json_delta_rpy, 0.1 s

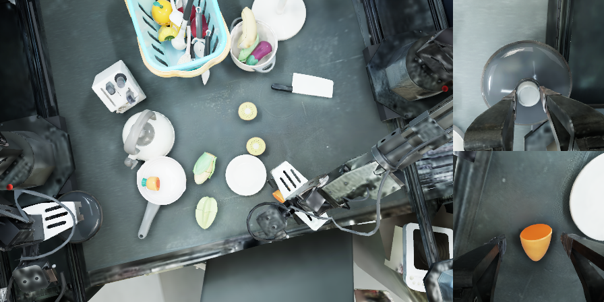R -217 -99 23, -11 24 -96, 92 38 -1, 62. L -151 371 94, -17 -2 -99, -6 100 -1, 25. Camera -118 20 727, 5 -2 -100, -22 -97 0

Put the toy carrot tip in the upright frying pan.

{"right": {"grip": 0.84}, "left": {"grip": 0.18}}
